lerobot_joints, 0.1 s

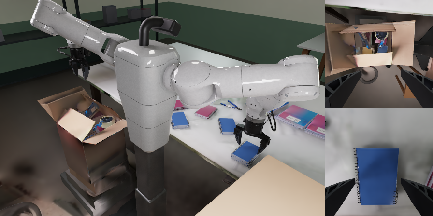R joints 25 -31 -60 -111 144 34 -39, 329 -278 52, 2 0 -100, 5 -100 0, 89. L joints 35 62 -3 -108 -48 44 -60, -21 587 230, -2 0 -100, 10 -99 0, 90. Camera -534 -645 779, 58 63 -52, 74 -68 0
{"right_j1.pos": 25.4, "right_j2.pos": -31.5, "right_j3.pos": -60.3, "right_j4.pos": -111.3, "right_j5.pos": 144.3, "right_j6.pos": 33.7, "right_j7.pos": -39.4, "right_grip.pos": 99, "left_j1.pos": 34.9, "left_j2.pos": 61.7, "left_j3.pos": -3.3, "left_j4.pos": -107.7, "left_j5.pos": -47.7, "left_j6.pos": 43.5, "left_j7.pos": -60.2, "left_grip.pos": 100}

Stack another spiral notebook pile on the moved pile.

{"right_j1.pos": 22.5, "right_j2.pos": -33.2, "right_j3.pos": -59.8, "right_j4.pos": -109.4, "right_j5.pos": 143.2, "right_j6.pos": 32.5, "right_j7.pos": -37.6, "right_grip.pos": 100, "left_j1.pos": 34.9, "left_j2.pos": 61.7, "left_j3.pos": -3.3, "left_j4.pos": -107.7, "left_j5.pos": -47.7, "left_j6.pos": 43.5, "left_j7.pos": -60.2, "left_grip.pos": 100}
